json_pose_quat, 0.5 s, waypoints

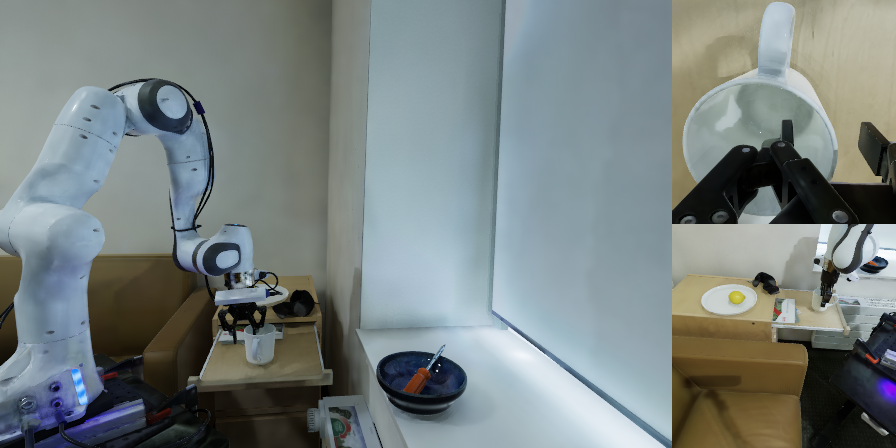R 451 3 -2, 3 -3 -100, -70 71 -4, 49. Camera -219 -831 487, 80 59 -14, 60 -80 0
{"arm": {"position": [0.451, 0.003, -0.002], "rotation": [0.010, -0.377, 0.926, -0.020], "gripper": 0.049}}

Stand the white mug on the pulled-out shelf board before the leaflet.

{"arm": {"position": [0.448, 0.003, 0.084], "rotation": [0.006, -0.379, 0.925, -0.020], "gripper": 0.084}}
